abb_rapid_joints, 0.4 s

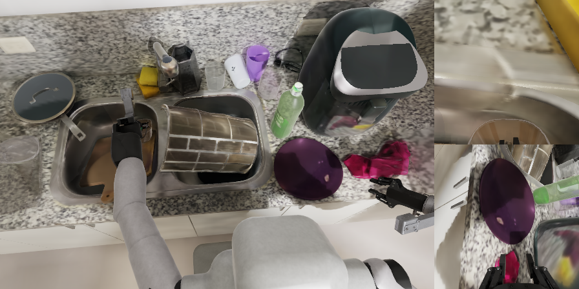R joints -82 43 81 -116 21 -42 58, 253 -396 290, 61 53 -59, 69 2 73, 30. L joints -63 25 57 -22 -64 43 2, 674 403 51, 51 7 -86, 14 -99 0, 13. Camera 37 116 1123, 44 -4 -90, -9 -100 0
T_ROB_R: MoveAbsJ [-81.6,42.6,80.9,-116.1,20.8,-42.4,58.3], vmax, fine, tool0;
T_ROB_R: g_MoveTo 29.5;
T_ROB_L: MoveAbsJ [-63.3,24.8,57.3,-22.0,-63.9,43.5,1.7], vmax, fine, tool0;
T_ROB_L: g_MoveTo 12.6;

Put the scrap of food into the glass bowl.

T_ROB_R: g_MoveTo 30.3;
T_ROB_L: MoveAbsJ [-63.4,24.8,57.3,-21.9,-63.8,43.3,1.5], vmax, fine, tool0;
T_ROB_L: g_MoveTo 27.6;
